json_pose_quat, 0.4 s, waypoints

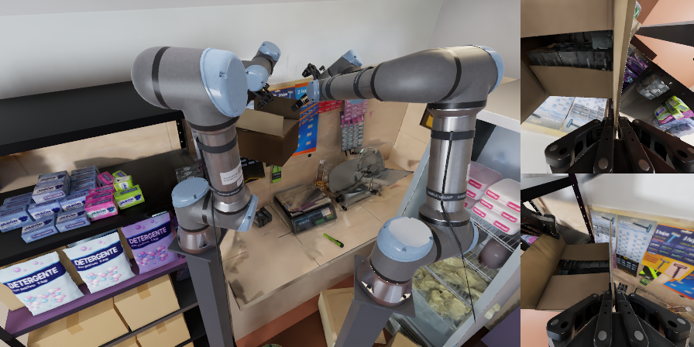R 589 98 273, 7 68 -73, 98 -20 -9, 4. L 437 319 278, 12 50 -86, -98 20 -3, 4. Camera -538 -82 748, 77 23 -60, 29 -96 0
{"right": {"position": [0.589, 0.098, 0.273], "rotation": [0.264, -0.731, -0.575, -0.256], "gripper": 0.004}, "left": {"position": [0.437, 0.319, 0.278], "rotation": [0.215, -0.613, 0.744, 0.159], "gripper": 0.004}}

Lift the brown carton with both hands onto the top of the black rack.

{"right": {"position": [0.582, 0.109, 0.308], "rotation": [0.257, -0.741, -0.560, -0.266], "gripper": 0.000}, "left": {"position": [0.442, 0.337, 0.313], "rotation": [0.221, -0.597, 0.756, 0.150], "gripper": 0.000}}
